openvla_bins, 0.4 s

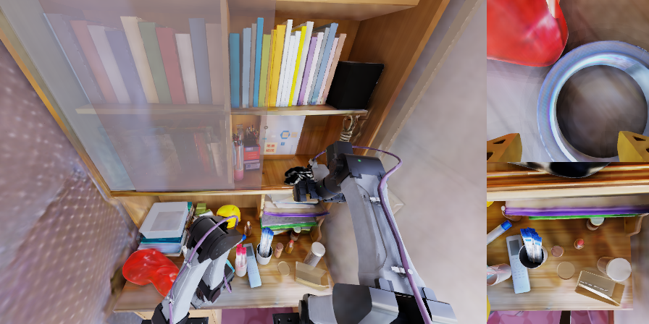R 243 123 555, -5 45 89, 100 2 5, 93. L -199 554 685, -47 48 74, 56 -48 68, 51. Camera 896, 2 -82 -57

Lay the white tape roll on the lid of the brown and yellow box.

128 128 128 128 128 128 255 128 128 127 128 128 128 137
